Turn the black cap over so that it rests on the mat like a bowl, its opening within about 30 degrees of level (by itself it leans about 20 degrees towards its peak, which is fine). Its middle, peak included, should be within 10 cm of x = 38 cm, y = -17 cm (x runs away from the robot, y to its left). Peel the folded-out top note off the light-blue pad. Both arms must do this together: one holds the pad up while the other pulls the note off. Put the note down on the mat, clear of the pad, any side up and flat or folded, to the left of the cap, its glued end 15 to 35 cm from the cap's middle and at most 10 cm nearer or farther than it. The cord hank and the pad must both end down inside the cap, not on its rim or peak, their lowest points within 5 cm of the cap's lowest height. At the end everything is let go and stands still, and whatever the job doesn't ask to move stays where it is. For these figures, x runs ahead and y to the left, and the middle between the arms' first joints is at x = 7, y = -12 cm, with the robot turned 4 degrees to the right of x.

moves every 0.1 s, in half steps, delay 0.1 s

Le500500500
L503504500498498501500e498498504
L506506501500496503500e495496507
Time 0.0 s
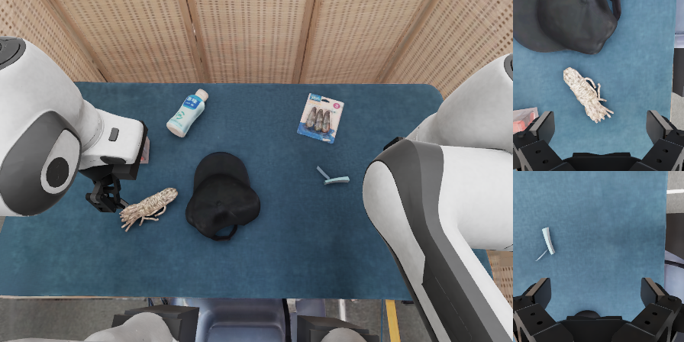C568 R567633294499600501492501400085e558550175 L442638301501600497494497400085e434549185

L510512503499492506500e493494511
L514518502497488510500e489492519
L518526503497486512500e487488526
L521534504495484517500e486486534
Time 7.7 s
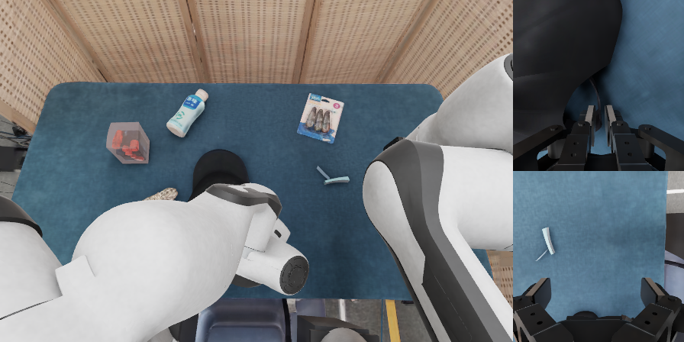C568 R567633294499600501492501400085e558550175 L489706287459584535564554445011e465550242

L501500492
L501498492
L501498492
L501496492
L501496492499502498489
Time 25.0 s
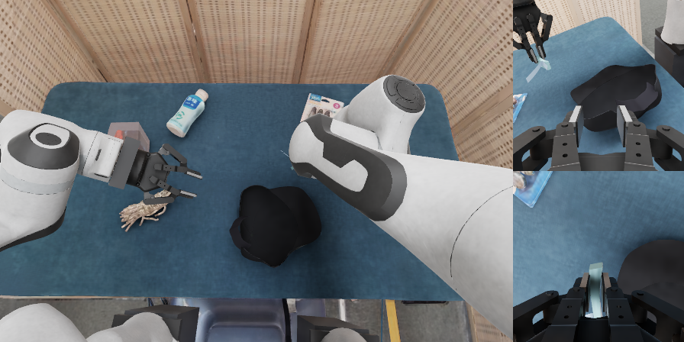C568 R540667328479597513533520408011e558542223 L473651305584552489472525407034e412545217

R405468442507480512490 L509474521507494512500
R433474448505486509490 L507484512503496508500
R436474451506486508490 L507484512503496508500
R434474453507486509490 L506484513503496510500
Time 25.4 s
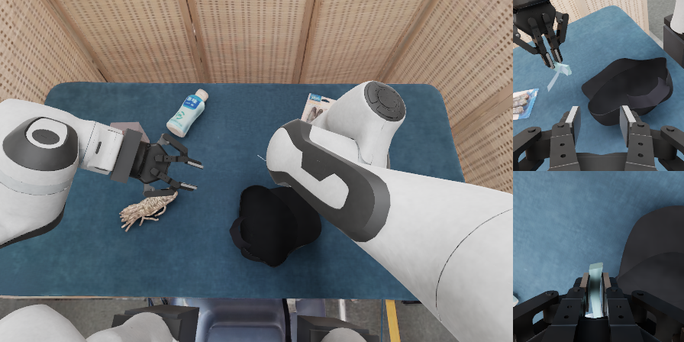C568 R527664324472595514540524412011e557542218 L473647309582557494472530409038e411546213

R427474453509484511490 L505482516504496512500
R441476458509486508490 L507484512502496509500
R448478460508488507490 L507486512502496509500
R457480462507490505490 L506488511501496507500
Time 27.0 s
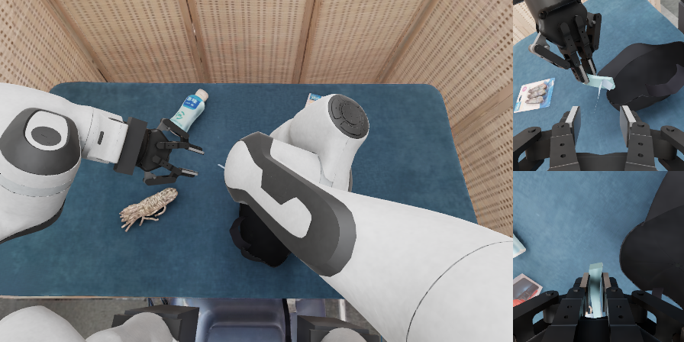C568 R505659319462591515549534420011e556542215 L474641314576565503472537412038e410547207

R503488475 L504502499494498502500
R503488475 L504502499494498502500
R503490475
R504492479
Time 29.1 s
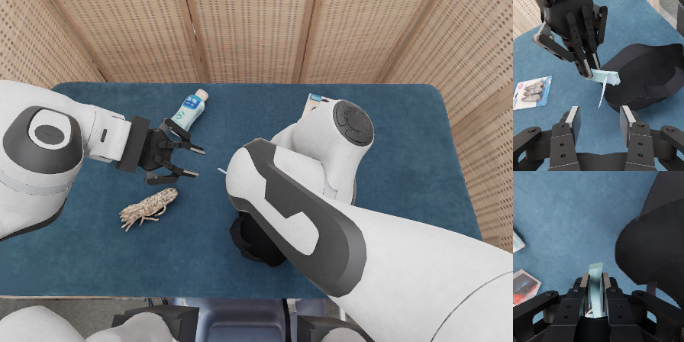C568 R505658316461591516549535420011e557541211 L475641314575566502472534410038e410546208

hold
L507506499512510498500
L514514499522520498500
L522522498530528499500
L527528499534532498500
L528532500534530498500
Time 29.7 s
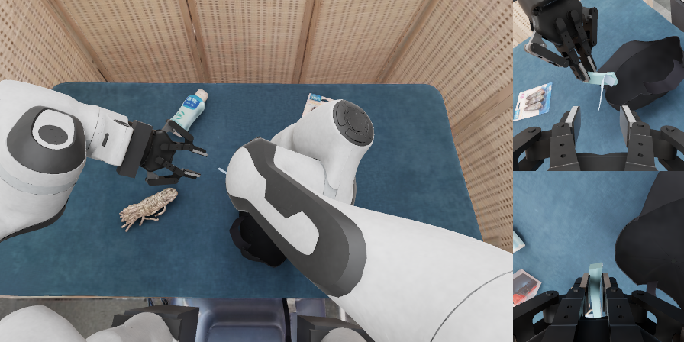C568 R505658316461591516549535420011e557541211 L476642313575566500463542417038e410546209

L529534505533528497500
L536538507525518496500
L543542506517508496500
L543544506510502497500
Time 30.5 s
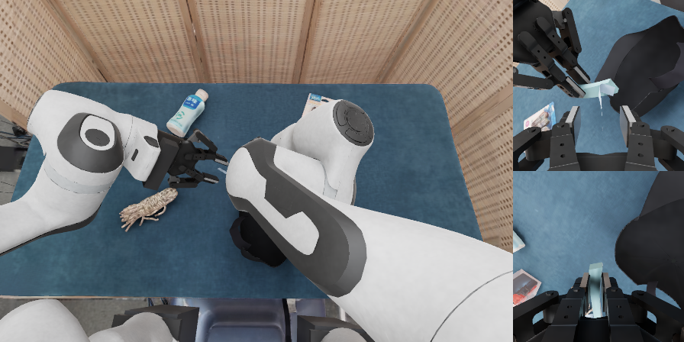C568 R505658316461591516549535420011e557541211 L486650313575566497450555433038e413544219

L514522504503494498500
L508516507503494498500
L505512506503494498500
L502510506503494498462
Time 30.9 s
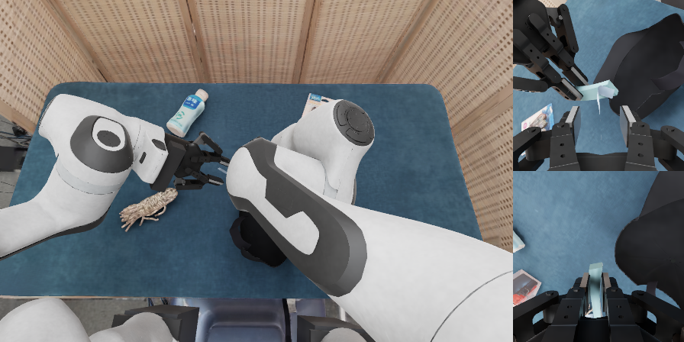C568 R505658316461591516549535420011e557541211 L488653313575566497450555433038e415544221

L502508506503494498462
L502508506503494498466
L502508503503496498476
L502508499502498499485
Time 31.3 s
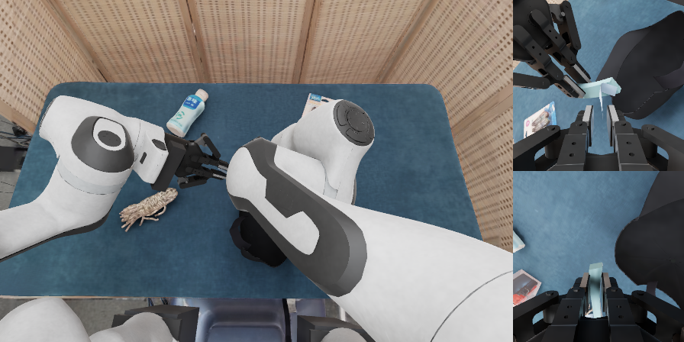C568 R505658316461591516549535420011e557541211 L488653314576565499451556433010e415544221

L500506497500498500495
L500502497
hold
hold
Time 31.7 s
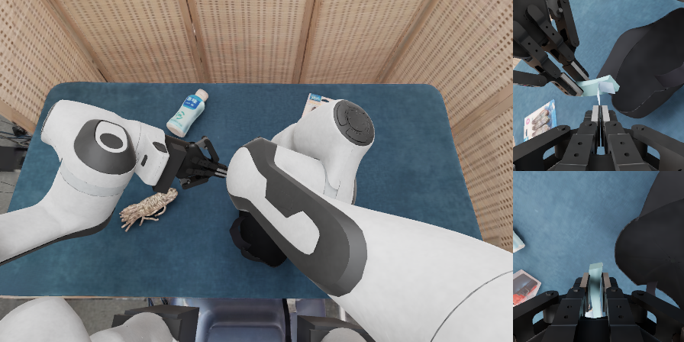C568 R505658316461591516549535420011e557541211 L488654314576565500452556432001e415544222

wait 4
L490496500
L480496503
L468492508
L455488511
L443476515
L434466517
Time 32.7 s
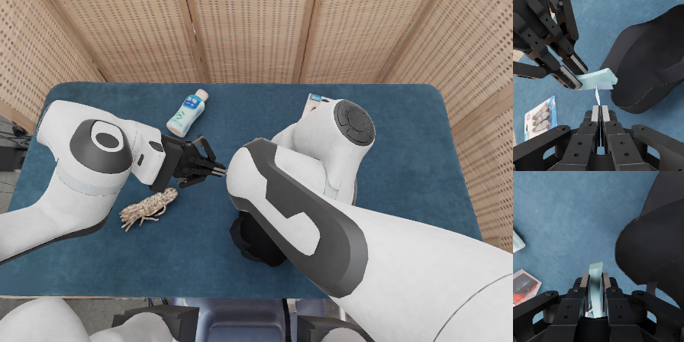C568 R505658316461591516549535420011e557541211 L485654315576565502453556432001e414544221

L428452522
L425442524
L442454518
L461468508
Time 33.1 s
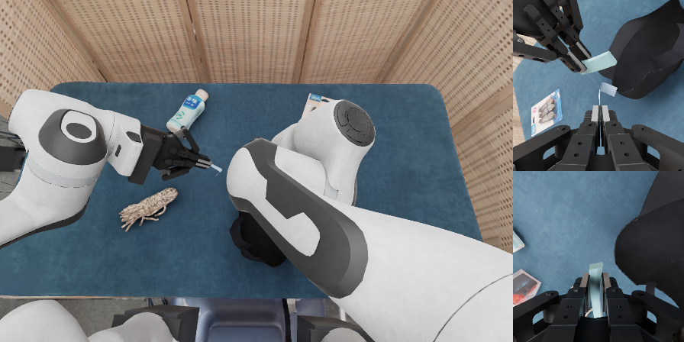C568 R505658316461591516550535420011e557541211 L477649319576565503454558433001e413545218

L479484499496504501499e488504494
L488494494494504502499
L488496494494504502499
L489494493494504502499
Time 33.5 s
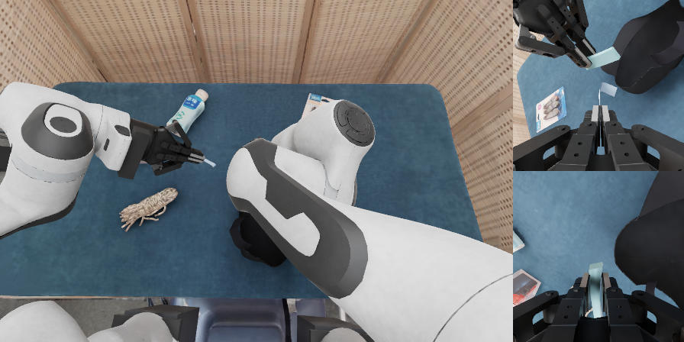C568 R505658316461591516550535420011e557541211 L474647320577564503454558433001e411545217

L490492497
L494492499
L498494501
hold
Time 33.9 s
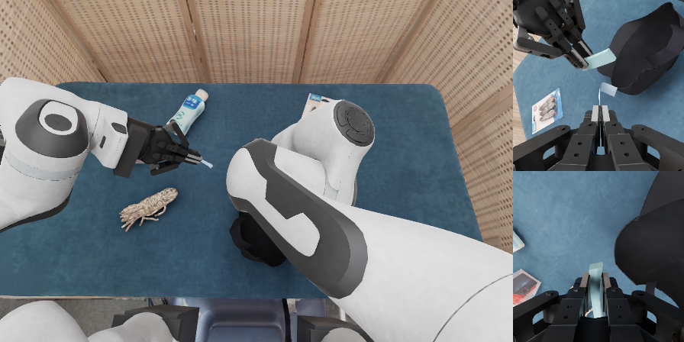C568 R505658316461591516550535420011e557541211 L473646319576565500452556432001e411545217

hold
hold
hold
hold
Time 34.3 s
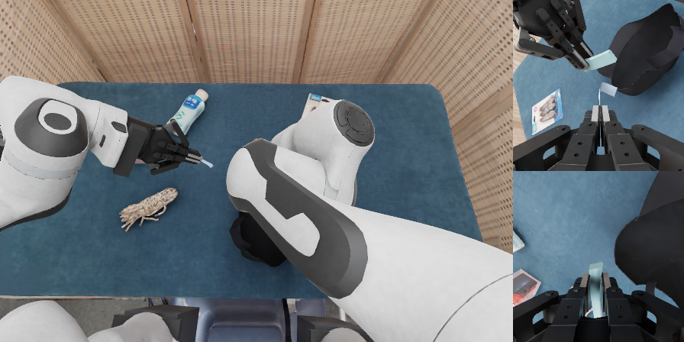C568 R505658316461591516550535420011e557541211 L473646319576565500452556432001e411545217

hold
R508514488499494493490 L491524482491492502499
R517528473498486484490 L481546464484484502499
R527538463495482478490 L473566447477480503499
R529544456494482474490 L467580437475476504499
R532544454492482473490 L463586435474472506499
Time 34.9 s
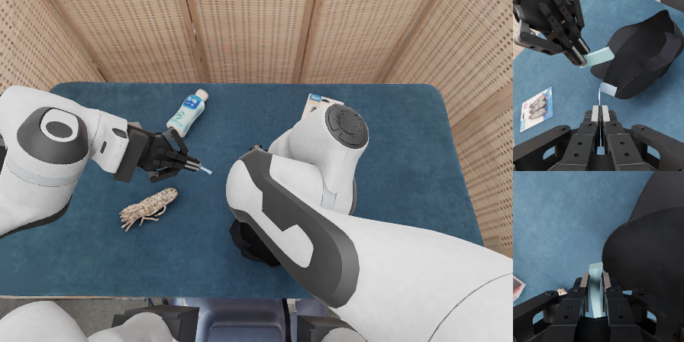C568 R507661312467594513558530424011e557541211 L472650315576565499456550425001e411545216

R531544455492482473490 L464584436477472506499
R532544457492482473490 L467584439477470506499
R533544455493480472490 L469586442475470507499
R530542458493482475490 L472584446477470506499
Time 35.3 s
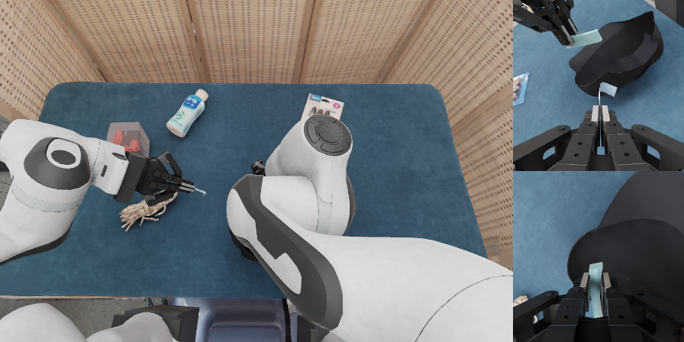C568 R512668306480598507570519431011e556541210 L467662306575566499464538415001e411545215

R529548459493482475490 L474588452474470506499
R527552463494484477490 L475594456474468506499
R523552468494486479490 L477592462474470506499
R517566476495490484490 L478600466473470508499
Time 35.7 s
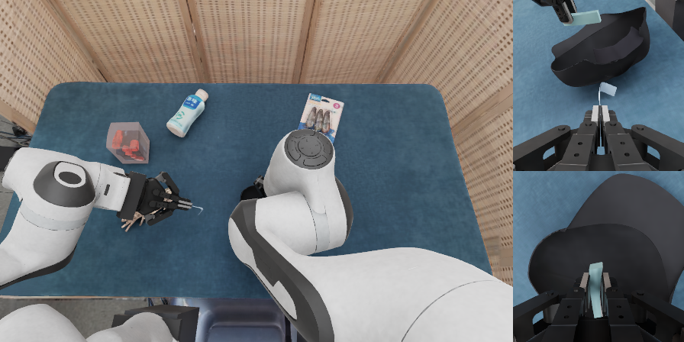C568 R517674299493600503578507438011e554542211 L464672298575567499476526406001e412545218

R509576485496492488490 L479608471475472510499
R502580493497494492490 L479606473477474510499
R497592500 L476614473477476513499
R492600506 L473616473474478513499
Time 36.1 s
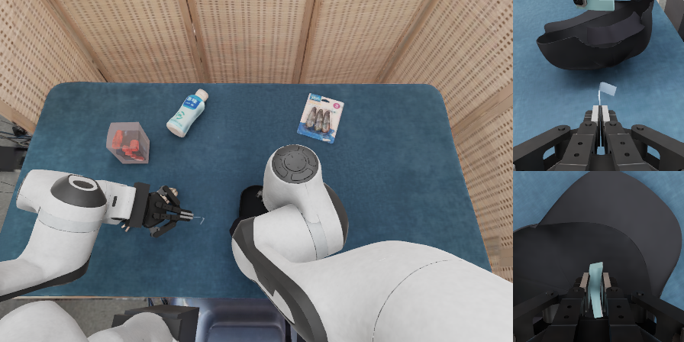C568 R520683295501600500582500443011e553542216 L463683294575567501490512401001e420544229

R489598509 L473610476476480512499
R487588510 L473598488484488512499
R486578508498504504490 L473588498492494512499
R486562511498504504490 L481574502497500510499
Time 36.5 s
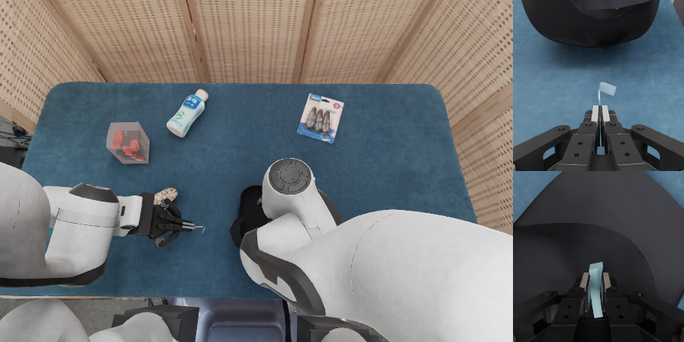C568 R521694294502600500583498444011e552544229 L462695290573568501500501400001e438545244

R487550516499504506490 L484564502499500508499
R487538518501504504490 L486552501501500507499
R488530520501504504490 L487542500
R489524519500504503519 L488532502502498503529
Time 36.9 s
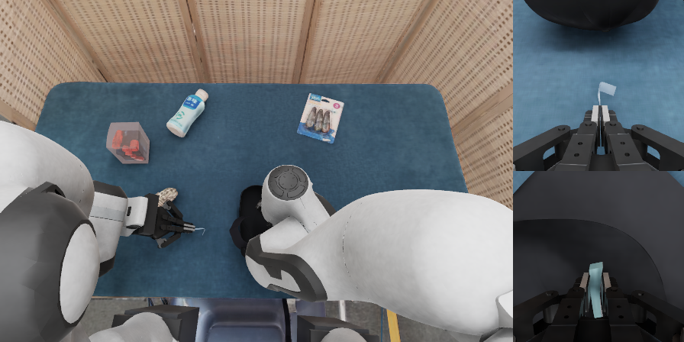C568 R521700294502600500583498444011e551546236 L461702291571570498499498400001e449550253

R488518517500504503519 L490524500504498502529
R488514517500504503519 L491520502504498502525
R488514514501504504511 L493518501506498501516
R488512514 L494516499506498501507
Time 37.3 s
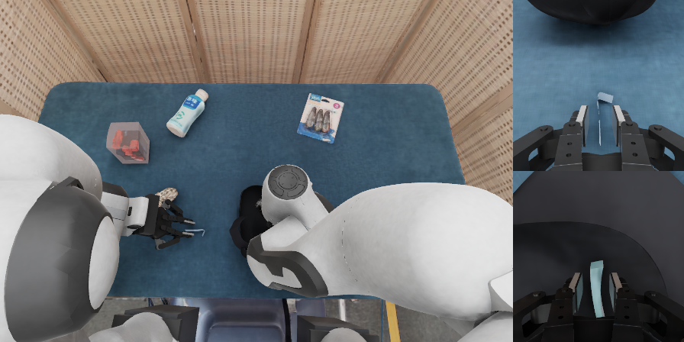C568 R521701294502600500582498443029e552546238 L460703291571570498499498400027e452551256

R490514513 L494518499
R492512512 L493516498
R492510509 L495512497
R494506505 L498506497
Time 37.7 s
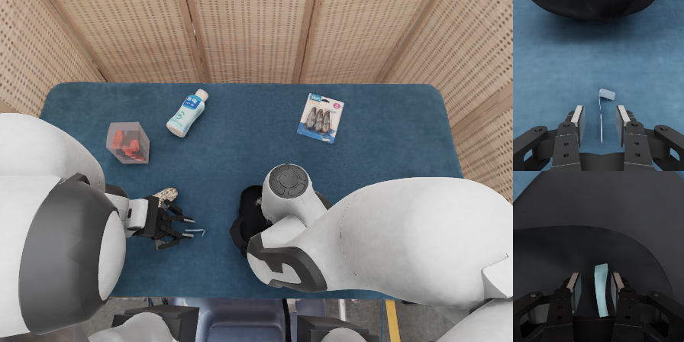C568 R520702296500600500582500442030e551547240 L460704291571571500500500400030e452552257

R496502501
hold
L502496503
R502456499 L497462510500498500500
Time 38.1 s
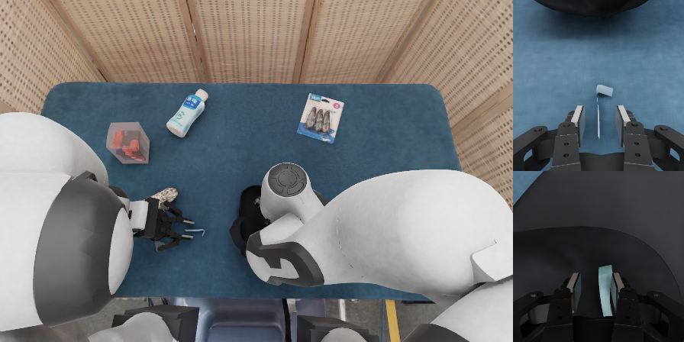C568 R519703296500600500581500442030e551548241 L459705290570571500500500400030e453552257

R502418499 L494426515
R506382498 L480402529496492511506
R515356496 L470384542495484519506
R536354494502500496500 L469386548494476525512
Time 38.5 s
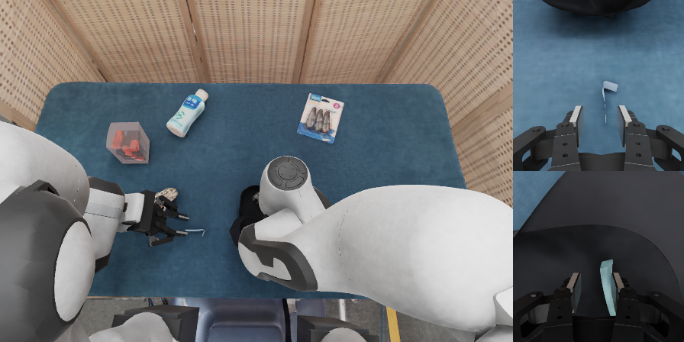C568 R518696298498600499580501440030e551545234 L455700293566575497499497400034e445548250

R552362492500504497500 L472392548498470527509
R572388491500510497500 L474416538503470526514
R588412491499514498500 L471438528502472529508
R588436489497514500500 L474462516501476527505
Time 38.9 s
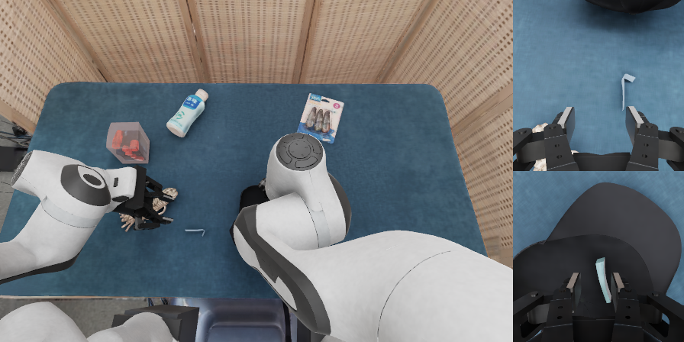C568 R523678300500600501577501437030e553542214 L448687301553585500510494401051e423543229

R595454488496516501500 L472478507497478528508
R597464487496518501500 L471486505497480528508
R601466489497520502500 L467488506497480531500
R577474485497514502500 L475488507500484523500
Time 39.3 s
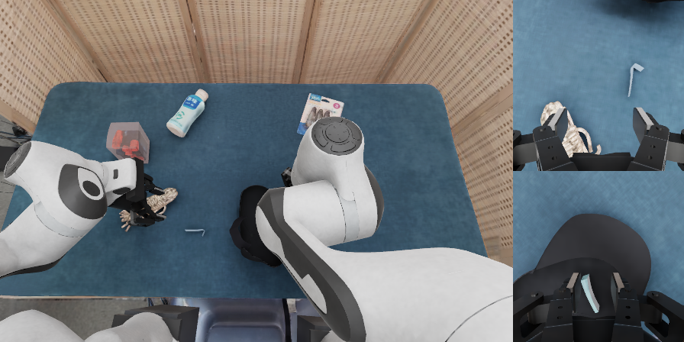C568 R535671302501600501570500429030e555542206 L444684303542591502521493402061e421543222

R578474486497514500500 L473486508502484524508
R581472486497514500500 L472486510502484524508
R592468488497516500500 L467484511501482530505
R578472486497512500500 L475484510503486523500
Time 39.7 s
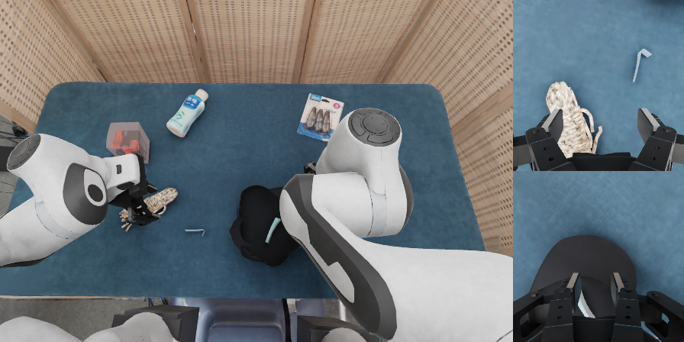C568 R546668304499600501562501421030e556542204 L440684303531595501528492404069e424542221

R582470488496512498500 L474484513503484523508
R585468491496512498500 L471482515504484525508
R587466494496514498500 L467482516504482527500
R575470494496512498500 L472482517504486525500
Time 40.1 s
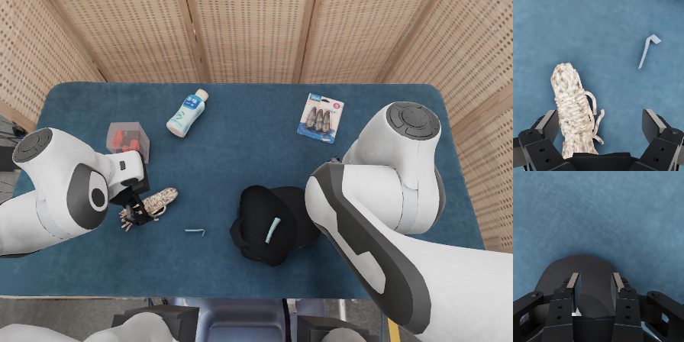C568 R558665305499600501554501416030e556542202 L436683303520598499534493406077e427542220

R566472493496510498500 L475480520505486522508
R558474492496508498500 L478480520505488519508
R551476490496506498500 L479480522504490517505
R545478489496506498500 L481482521505490516500
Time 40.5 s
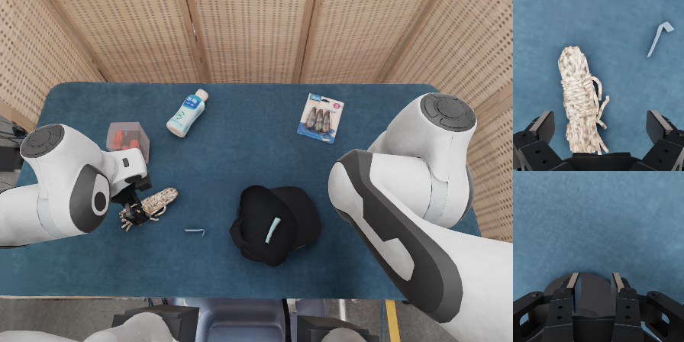C568 R567662306499600502547502412030e557542202 L432683304511599499540495409085e429542219

R540480489496504498500 L484484518504492515500
R533482487 L485484517503494513500
R528484488494502499500 L487486516503494510500
R527486486 L487486516503494510500
